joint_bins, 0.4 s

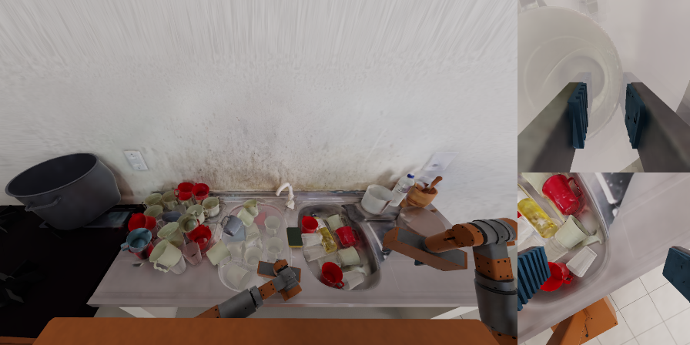R joints 112 -58 -82 -121 27 125 34, 351 -486 311, 30 -17 -94, -50 -87 0, 87. L joints -94 -118 150 -64 22 82 -54, 367 -70 82, 25 -4 -97, -18 -98 0, 20. Torso joints 359. Base. Camera 56 1 925, 77 1 -63, 1 -100 -1

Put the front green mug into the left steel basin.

128 128 128 128 128 128 128 254 128 128 128 126 128 131 128 62 128 128 128 128
